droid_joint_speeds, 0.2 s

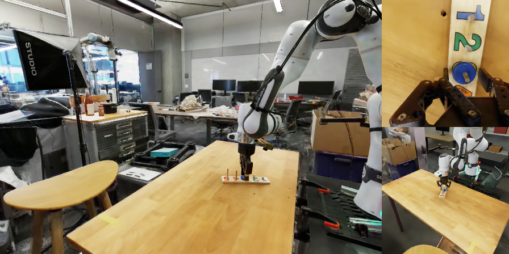R joints 10 21 -12 -143 16 163 -46, 459 -41 27, 0 0 -100, -50 87 0, 49. Camera 244 809 445, 50 -84 -21, -86 -51 0

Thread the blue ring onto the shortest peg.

[0.00, 0.01, 0.00, 0.01, 0.01, 0.00, 0.00, 0.42]
